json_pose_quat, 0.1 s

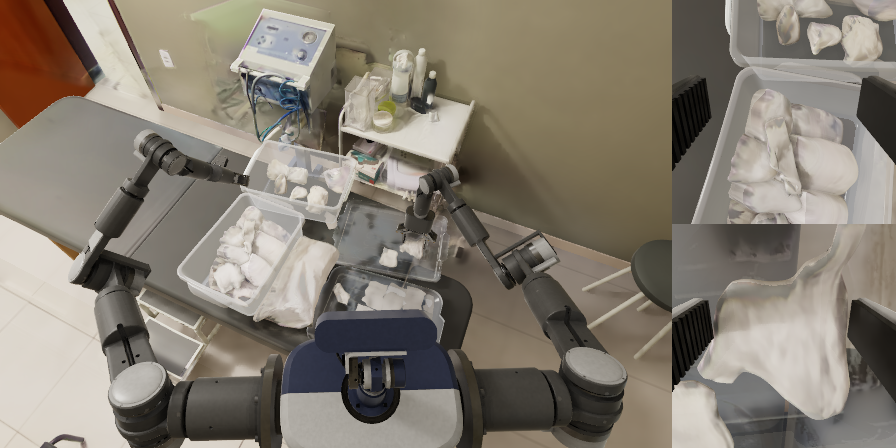R 601 -230 45, 1 -4 -100, -38 -93 3, 70. L 662 344 352, 55 -15 -82, -28 -96 -1, 73. Camera -134 47 1276, 56 0 -83, -3 -100 -2
{"right": {"position": [0.601, -0.230, 0.045], "rotation": [0.019, 0.981, -0.193, 0.010], "gripper": 0.070}, "left": {"position": [0.662, 0.344, 0.352], "rotation": [0.039, 0.945, -0.134, 0.297], "gripper": 0.073}}

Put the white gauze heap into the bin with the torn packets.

{"right": {"position": [0.602, -0.231, 0.048], "rotation": [0.019, 0.981, -0.192, 0.011], "gripper": 0.065}, "left": {"position": [0.663, 0.343, 0.350], "rotation": [0.039, 0.945, -0.134, 0.296], "gripper": 0.075}}
